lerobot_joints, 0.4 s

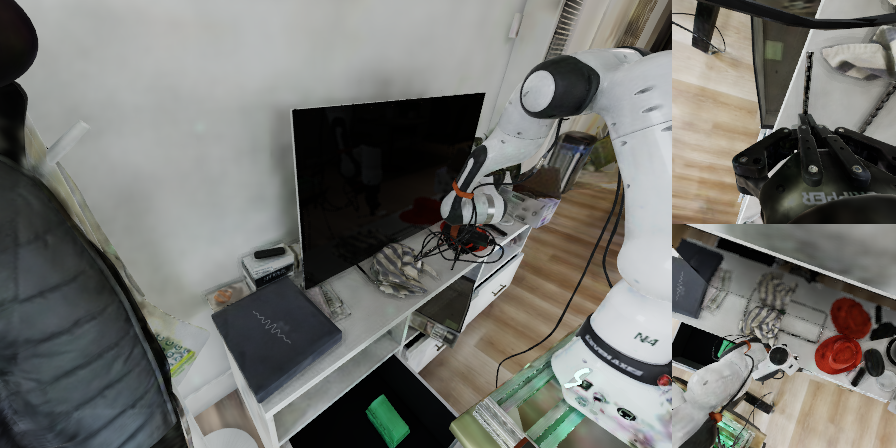R joints -6 36 -12 -130 15 168 32, 481 -190 572, 1 -7 -100, 88 48 -2, 4. Camera -28 632 1222, 75 -41 -52, -47 -88 2
{"j1.pos": -5.6, "j2.pos": 36.1, "j3.pos": -11.5, "j4.pos": -130.2, "j5.pos": 15.3, "j6.pos": 168.2, "j7.pos": 32.2, "grip.pos": 5}

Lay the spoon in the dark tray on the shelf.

{"j1.pos": -13.9, "j2.pos": 29.1, "j3.pos": -4.5, "j4.pos": -143.6, "j5.pos": 8.4, "j6.pos": 175.2, "j7.pos": 13.7, "grip.pos": 0}
